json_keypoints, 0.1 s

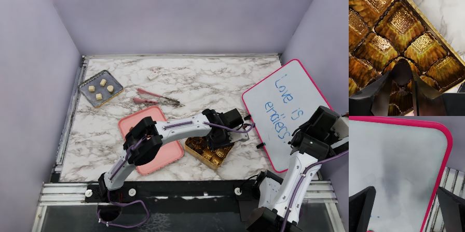R 138 -490 219, 28 -82 -50, -95 -32 0, 88. L 182 -128 64, 5 -33 -94, -99 -13 -1, 27. Camera -176 45 953, 50 0 -87, -1 -100 0
{"right": {"points": [104.6, -391.8, 278.4, 189.3, -473.1, 218.8, 86.6, -507.7, 218.7]}, "left": {"points": [175.9, -88.8, 177.5, 158.9, -131.3, 64.1, 205.0, -125.0, 64.4]}}

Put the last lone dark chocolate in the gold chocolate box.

{"right": {"points": [104.6, -391.7, 278.4, 189.4, -473.0, 218.8, 86.7, -507.6, 218.6]}, "left": {"points": [176.0, -88.7, 183.0, 152.4, -132.0, 69.6, 211.5, -124.0, 70.0]}}
